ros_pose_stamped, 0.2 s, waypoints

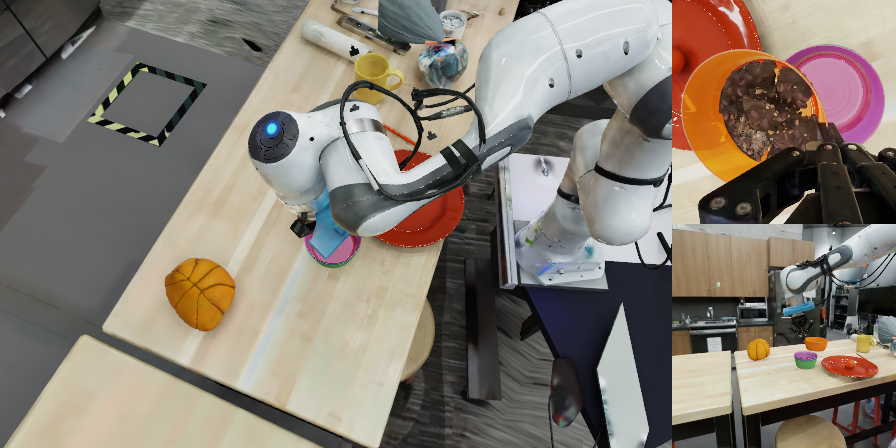R 528 104 144, -18 -17 -97, 66 71 -25, 1. Camera 481 494 904, 4 -45 -89, -100 -7 -1
pose: {position: {x: 0.5275, y: 0.1040, z: 0.1444}, orientation: {x: -0.361, y: -0.924, z: 0.113, w: 0.052}}
gripper: {position: 0.0014}

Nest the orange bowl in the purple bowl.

pose: {position: {x: 0.5613, y: 0.1367, z: 0.1361}, orientation: {x: -0.377, y: -0.917, z: 0.123, w: 0.049}}
gripper: {position: 0.0000}
